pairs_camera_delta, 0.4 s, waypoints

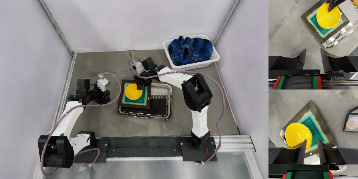R 39 -23 1015, -54 22 82, 64 -53 56, 41. L -172 43 932, 57 -14 81, 71 58 -40, 57. Camera 938, -5 -50 -86

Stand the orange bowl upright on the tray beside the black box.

R: position x=-3 y=+8 z=+10 rotation rx=-0.9 ry=-0.2 rz=+0.4 grip=+1 | L: rotation rx=+0.0 ry=+0.1 rz=+0.1 grip=+1
